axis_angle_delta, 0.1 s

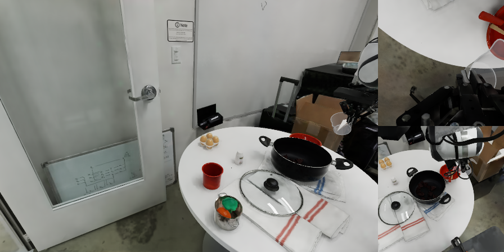R 515 -324 240, -3 -16 -99, 99 -14 -1, 4. Camera 328 713 595, 72 -51 -46, -57 -82 2

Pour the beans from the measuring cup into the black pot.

position: -0.2 -2.4 -0.4; rotation: 0.99 -0.15 0.03 14.6; gripper: 0.0
